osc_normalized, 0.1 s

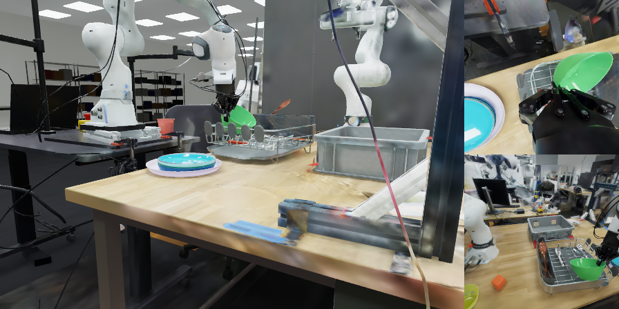R 395 198 150, -16 34 -93, 33 90 28, 4. Camera 1098 -900 237, -52 84 -18, 85 53 0

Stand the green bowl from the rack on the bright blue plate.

[0.003, -0.004, 0.076, 0.000, 0.000, 0.000, 1.00]
